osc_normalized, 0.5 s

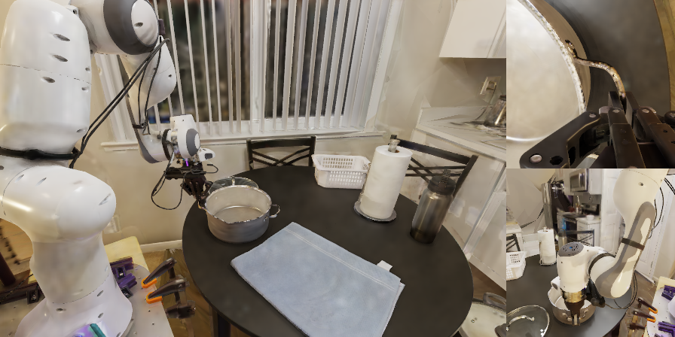R 383 321 87, 8 -9 -99, -68 73 -12, 10. Camera 91 -482 628, 51 75 -43, 83 -56 1

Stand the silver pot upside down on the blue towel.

[0.013, 0.004, 0.014, -0.292, -0.239, -0.025, 0.94]
